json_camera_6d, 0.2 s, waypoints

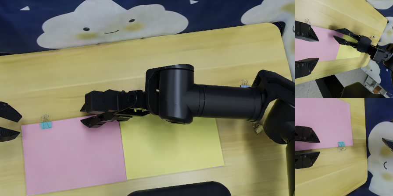R -179 51 970, -68 21 70, -7 -97 22, 25. L -332 71 828, 74 34 58, 14 77 -63, 45. Camera 1018, 0 -22 -98
{"right": {"position": [-0.179, 0.051, 0.970], "rotation": [-0.727, -0.102, -0.679, -0.073, -0.972, 0.224], "gripper": 0.025}, "left": {"position": [-0.332, 0.071, 0.828], "rotation": [0.655, -0.546, -0.523, 0.140, 0.768, -0.625], "gripper": 0.045}}

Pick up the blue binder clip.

{"right": {"position": [-0.156, 0.046, 0.963], "rotation": [-0.747, -0.143, -0.649, -0.006, -0.975, 0.222], "gripper": 0.025}, "left": {"position": [-0.332, 0.071, 0.828], "rotation": [0.655, -0.545, -0.524, 0.141, 0.769, -0.623], "gripper": 0.046}}
